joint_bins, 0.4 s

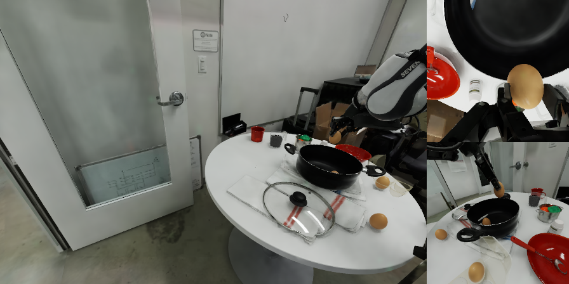R joints 26 26 -30 -139 22 183 20, 567 -119 208, 34 -23 -91, 66 75 6, 38. Camera 338 711 516, 72 -52 -46, -58 -81 1

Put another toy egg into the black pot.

108 156 152 151 131 136 129 0
